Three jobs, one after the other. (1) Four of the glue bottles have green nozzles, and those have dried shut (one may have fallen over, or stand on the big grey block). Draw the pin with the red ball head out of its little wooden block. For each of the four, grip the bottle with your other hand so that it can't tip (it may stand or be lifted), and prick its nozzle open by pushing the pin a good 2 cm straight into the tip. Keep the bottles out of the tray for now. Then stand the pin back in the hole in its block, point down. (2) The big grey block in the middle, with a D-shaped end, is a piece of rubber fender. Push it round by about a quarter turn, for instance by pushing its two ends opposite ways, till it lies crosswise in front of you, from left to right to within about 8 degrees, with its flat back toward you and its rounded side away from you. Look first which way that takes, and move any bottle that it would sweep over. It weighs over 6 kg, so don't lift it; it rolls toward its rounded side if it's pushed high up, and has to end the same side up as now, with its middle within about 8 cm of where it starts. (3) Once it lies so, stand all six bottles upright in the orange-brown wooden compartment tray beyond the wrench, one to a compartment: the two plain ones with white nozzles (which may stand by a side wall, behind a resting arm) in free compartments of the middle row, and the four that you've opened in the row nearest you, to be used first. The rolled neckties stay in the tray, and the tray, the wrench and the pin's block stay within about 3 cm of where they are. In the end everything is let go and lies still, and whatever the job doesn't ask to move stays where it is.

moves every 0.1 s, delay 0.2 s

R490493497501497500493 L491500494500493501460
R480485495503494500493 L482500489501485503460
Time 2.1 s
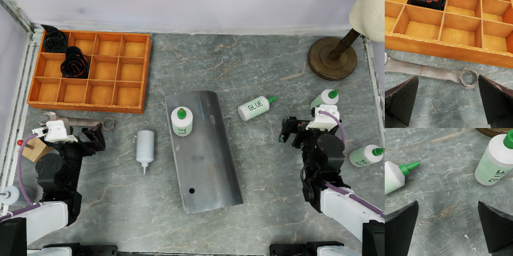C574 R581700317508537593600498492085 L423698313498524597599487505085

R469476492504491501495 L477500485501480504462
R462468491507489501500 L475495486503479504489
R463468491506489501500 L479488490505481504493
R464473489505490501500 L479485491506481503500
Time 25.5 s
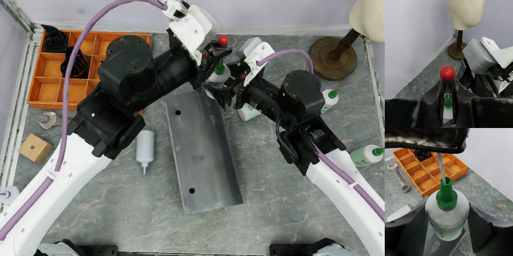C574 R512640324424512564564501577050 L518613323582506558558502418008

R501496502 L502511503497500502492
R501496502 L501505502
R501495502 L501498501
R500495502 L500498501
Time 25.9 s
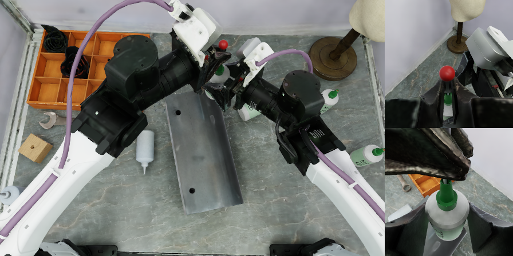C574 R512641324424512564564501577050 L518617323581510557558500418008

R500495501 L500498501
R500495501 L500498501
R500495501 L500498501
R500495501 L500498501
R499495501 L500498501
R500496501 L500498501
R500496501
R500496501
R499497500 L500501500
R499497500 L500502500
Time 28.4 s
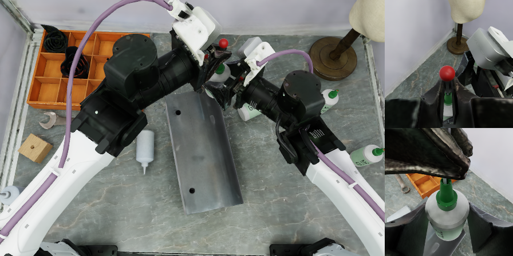C574 R513640324424511565565501576050 L518616323582509557557500418008

L500509500
L500511500
L500511500
L500510499498499502492
R499497500 L499509499497499502492
R499497500 L499509499497499502492
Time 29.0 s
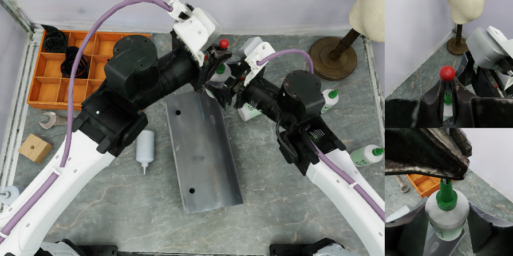C574 R513640324425512565566501576050 L519616323582508557557501418008

R499497500 L499509499497499502492
R499497500 L499509499497499502492
R499497500 L499509499497499502492
R499497500 L499509499497499502492
R499498500 L499511499497499503492
R499498500 L499512499497499503492
R499498500 L499514499496499503492
R499498500 L499516499496499503492
L499516499496499503492
L499516499496499503492
L499516499496499504492
L499516499496499504492
L499516499495499504492
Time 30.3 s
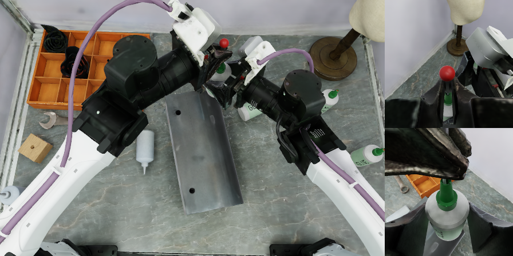C574 R513640325425511565566501575050 L519616324582507557557501418008

L499515499496499503492
L499515499496499503492
L499514499496499503492
L499516499496499503492
L499510499497499503492
L499504499498499502492
R499500499 L499494498499499500492
R500501499500499500490 L498486498501499499492
R500502499 L498486498
R501506499499500499490 L499481498502499498492
R501510499 L499479498503499498492
R502513499497501498490 L499477498504499497492
R503515499496501498490 L498474498505499497492
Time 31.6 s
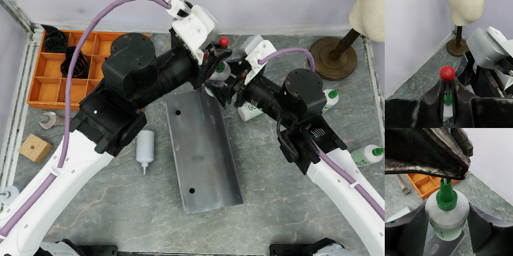C574 R512638324424510564564500577050 L518614323582508557557501418008

R503516499496501498490 L498476498505499496492
R503518499495502498490 L498473498505499496492
R503521498495502497490 L498471498506499495492
R504523498494502497490 L498468497507499495492
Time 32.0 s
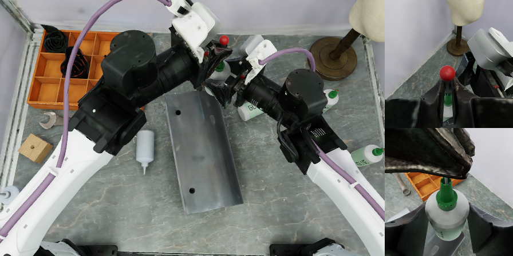C574 R512637324423508564564500577050 L518614323582508557557501418008

R504526498493502497490 L498466497507499494492
R504527497493502496490 L498467497507499494492
R504528497492502496490 L498468497507499494492
R504529497492502496490 L498469497507499495492
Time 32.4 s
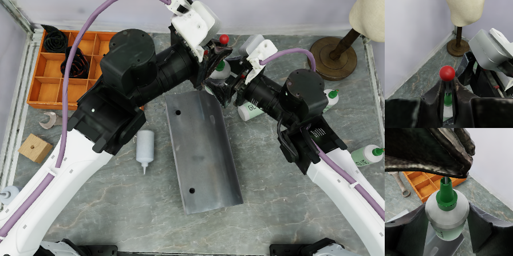C574 R512636325423507564564499577050 L518613323582508557557501418008

R504529497492502496490 L498469497507499495492
R504529497492502496490 L498469497507499495492
R504529497492502496490 L498469497507499494492
R504530497491502496490 L498470497507499494492
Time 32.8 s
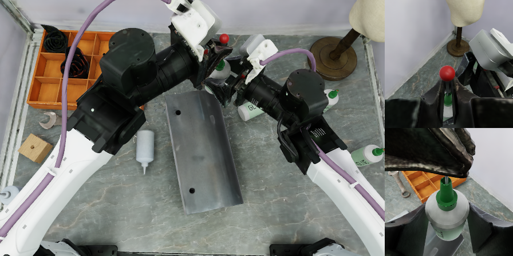C574 R512636325423506564564499577050 L518612323582508557557501418008

R504530497491502496490 L498472497507499495492
R504530497491502496490 L498473497507499495492
R504527497492502496490 L499474497507499495492
R503520498493501497490 L499479497506500496492
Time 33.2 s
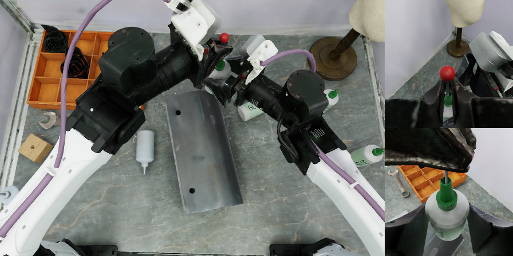C574 R512637325424507564564499577050 L518611323582507557557501418008

R502513498495501498490 L499482498505500496492
R502506499497501498490 L499486497504500497492
R501503500 L498490497503500498492
L498493497
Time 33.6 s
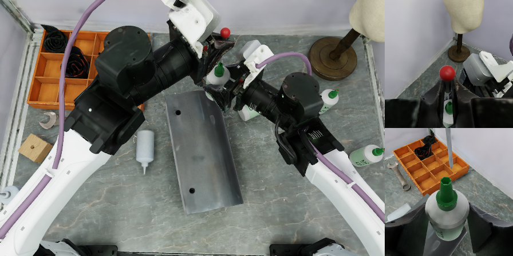C574 R513643324424512564564501577050 L519607324582503557557502418008

R500498501 L498496496
R500497501 L498498497
R500496501 L499501498
R500496501 L500504500
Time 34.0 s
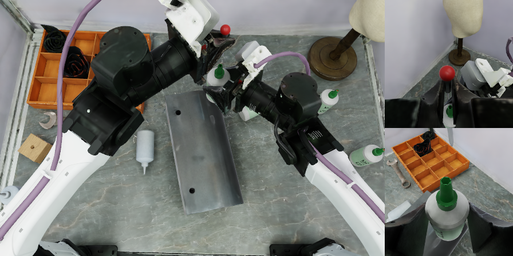C574 R513644323425515564565503576050 L518605323582500557557503418009

R500496501 L501506501
R500496501 L501507501
R500496501 L501507501
R500496501 L501507501
R500496501 L501507501
R500496501 L501507501
R500496501 L501507501
R500496501 L501506501
R500496501 L501504501
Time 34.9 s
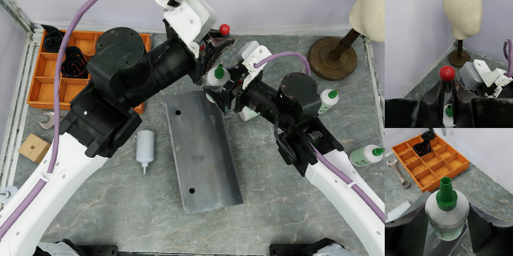C574 R513644323425515564565503576050 L518604322582499557557503418009

R500496501 L500503501
R500497501 L500503501
R511499495 L501503501
R521503490 L501503501
R523507505501501502490 L500502501
R519515521500501502490 L500502501
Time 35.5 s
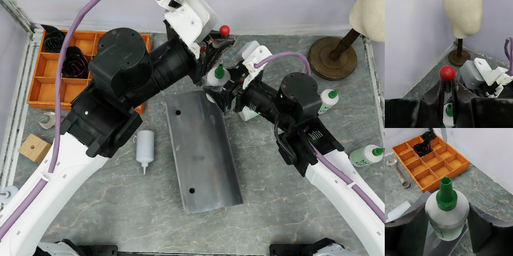C574 R514642323425513564565502576050 L518605322582500557557504418009

R511524539499501502490 L500502501
R503528532497500500490 L500502501
R498526535497500501490 L500502501
R495519535 L500502501
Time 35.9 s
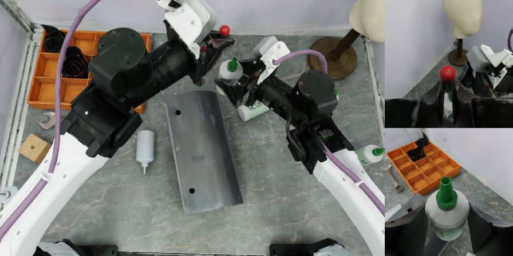C574 R520643328426510567567501574050 L518605322582500557557504418009

R494513544501500502490 L500502501
R497515538
R495524536499502501490
R492528534
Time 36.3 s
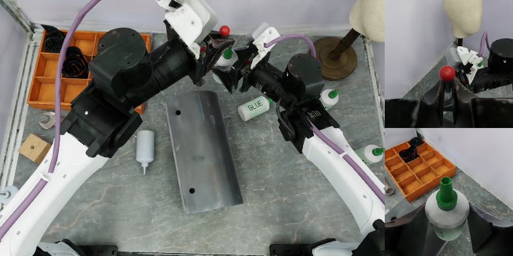C574 R518648340427510567568501574050 L518605322582500557557503418009

R488530540
R491527534
R490531532498502500490
R488531531499503500490
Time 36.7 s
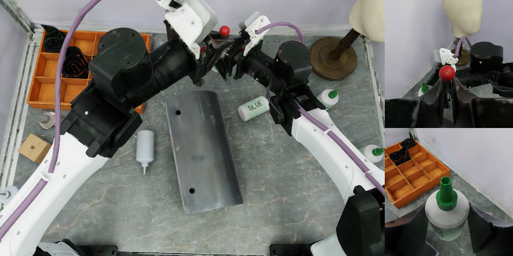C574 R515654351427510568568502573050 L518605322582500557557503418009

R485531537500503500490
R486530530
R485534529498503500490
R485535530499503500490
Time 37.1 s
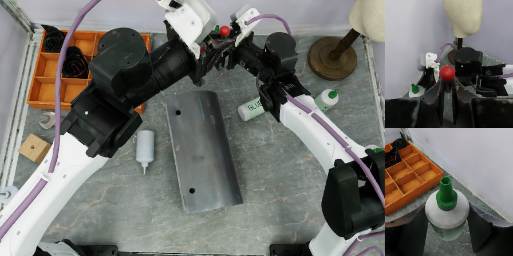C574 R512660360428509569569501572050 L518605322582500557557503418009

R483533536500503500490
R486530529
R487534529498503499490
R487534531499503499490
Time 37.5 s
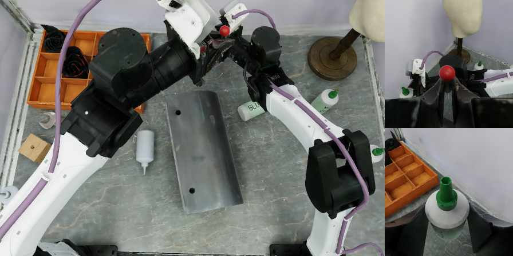C574 R508665368429509570570501571050 L518605322582500557557503418009

R484534538499504500490
R487535529498503499490
R489544526496503498490
R489548525495503498490
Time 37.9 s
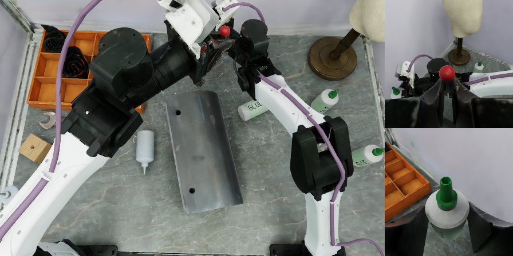C574 R504670380431505572572499569050 L518605323582501557557503418009

R490544526496503498490
R492553520495503498490
R494559512494502498490
R496553506494501498490
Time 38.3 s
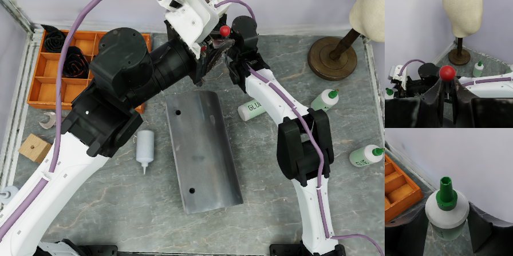C574 R501675387433503574574499568050 L518605323582501557557503418009

R496548503495501498490
R497539501497501499490
R497530501
R497527501
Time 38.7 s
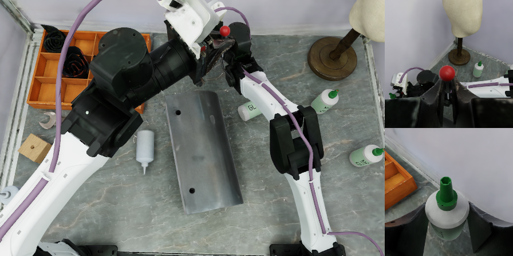C574 R501688389433509574574501567050 L518605323582501557557503418009

R497525500
R498526499
R498526499
R498528499
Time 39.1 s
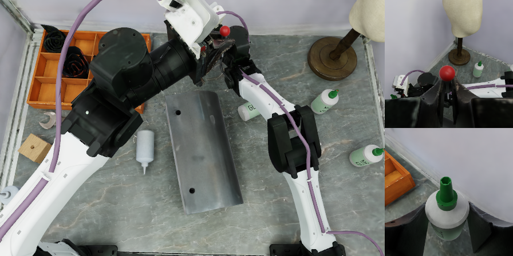C574 R501691389434508574575500567050 L518605323582501557557503418009

R498531498
R498534498
R498532498497500499490
R498528498
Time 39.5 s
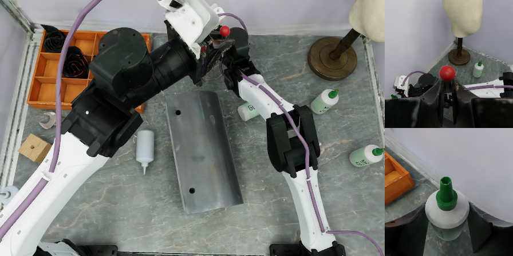C574 R501692389434507575575500566050 L518605323582501557557503418009

R498524497
R498521498
R498520498
R498520498
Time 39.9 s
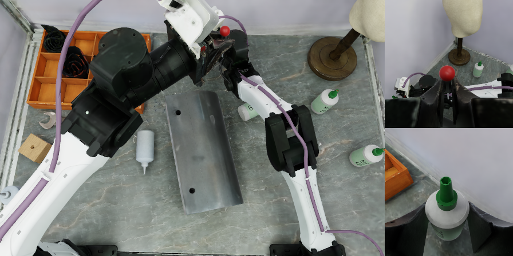C574 R501694389434507574575500566050 L518605323582501557557503418009

R498520498
R498516498
R499509498
hold
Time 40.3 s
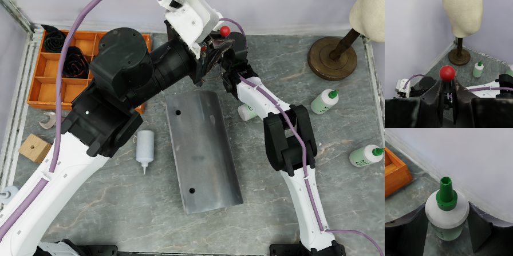C574 R500699389434509574575501567050 L518605323582501557557503418009

hold
R501501500
R501501499
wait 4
R501502499
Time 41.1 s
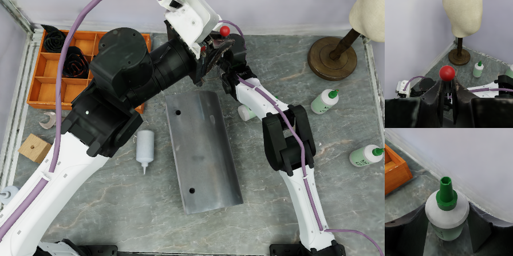C574 R500699389434508574575501567050 L518605323582501557557503418009

hold
hold
hold
hold
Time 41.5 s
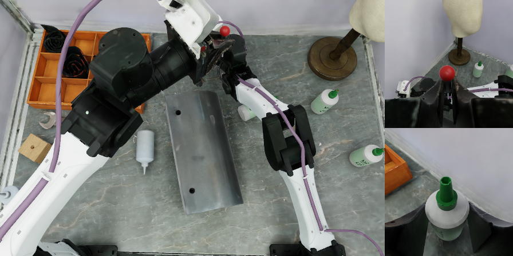C574 R500699389434508574575500567050 L518605323582501557557503418009

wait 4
R501502500499500499529
R501502500499500499529
R501501500499500499527
R500501500
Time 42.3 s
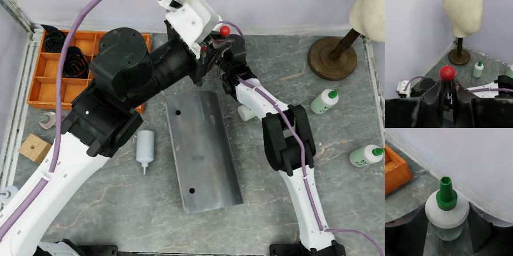C574 R500699389434508574575500567075 L518605323582501557557503418009

hold
hold
hold
R507489493
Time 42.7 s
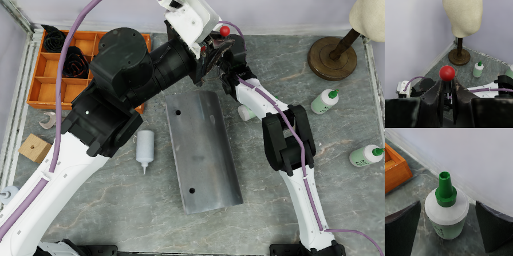C574 R500700388434509574575501567078 L518605323582501557557503418009

R514480485
R522468477
R524448476505500502500
R529435476505503504500
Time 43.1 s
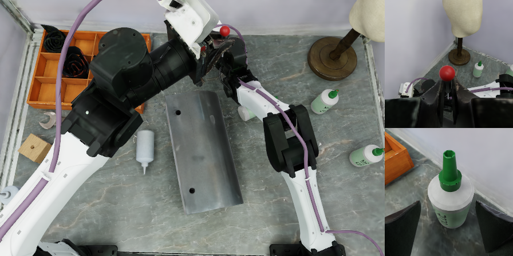C574 R502704382434517573575504567078 L518605323582501557557503418009

R533435476503505505500
R530452478496509507492
R525472480489513508492
R521493484482516509494
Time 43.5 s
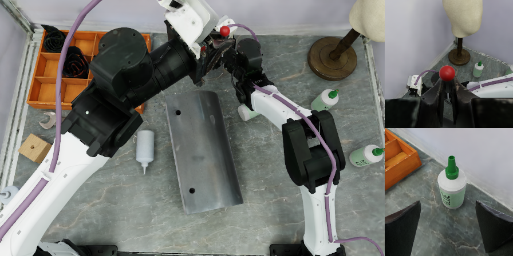C574 R510689375436516575576503564077 L518605323582501557557503418009

R520510484476517509500
R521517484474518509500
R521517483474519508500
R521513483474520508500
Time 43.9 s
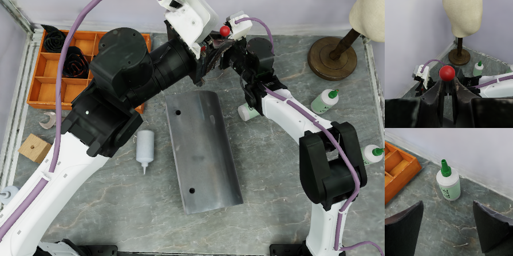C574 R517683369447523581584517551070 L518605323582501557557503418009

R521510483475520508500
R521509482475520509500
R521510480475520509500
R522509479475520508500
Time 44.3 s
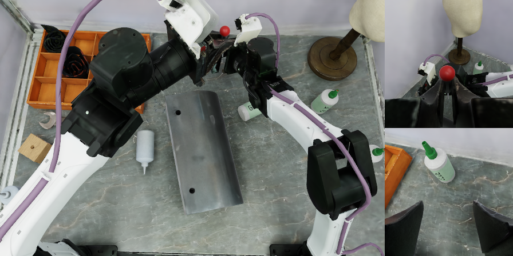C574 R523685364459539582590531530070 L518605323582501557557503418009

R523508479475520508500
R523504479475520508500
R522499481476520508500
R524495482477521508500
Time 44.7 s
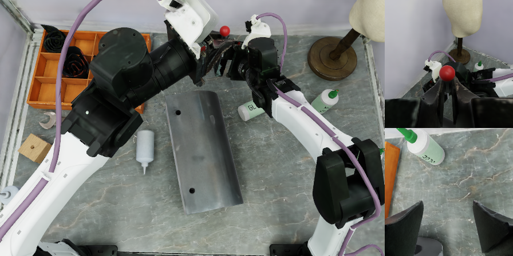C574 R527688358469555578592539510070 L518605323582501557557503418009

R526493482477521508500
R526495480477521507500
R526497479476521507500
R525501477476521507500
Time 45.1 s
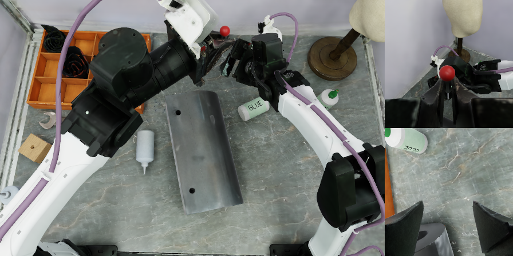C574 R534687352478571567588543483070 L518605323582501557557503418009

R524503476475521507500
R524507476475521507500
R523510477475521507500
R522516477474521507500
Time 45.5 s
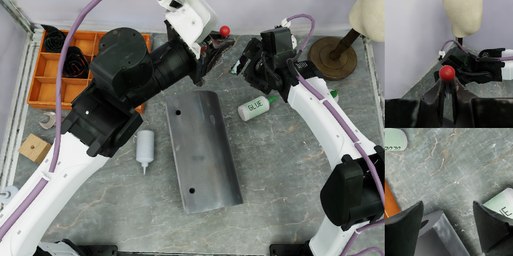C574 R540687346484581556582542462070 L518605323582501557557503418009

R520523476472521507500
R518529476471520507500
R517534475470520507500
R516534475471519507500
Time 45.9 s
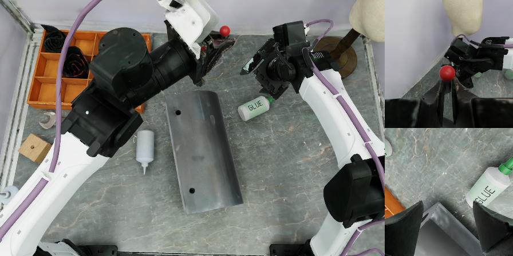C574 R547686341489591541570536438070 L518605323582501557557503418009

R514530478474518507500
R511525481477516506500
R506519486483512505500
R504517488485510504500
